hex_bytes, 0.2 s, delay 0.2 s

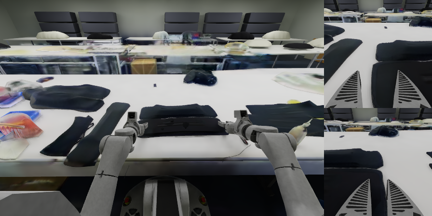R 394 531 653, -2 50 87, 100 0 2, 43. L -148 531 636, -3 50 87, 100 0 3, 99. Base. Camera 576, 0 54 84, 100 0 0

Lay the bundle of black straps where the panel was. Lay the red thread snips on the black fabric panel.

8B386674C7EB7FF7F8A0E8C67937608057D87F327D800800800
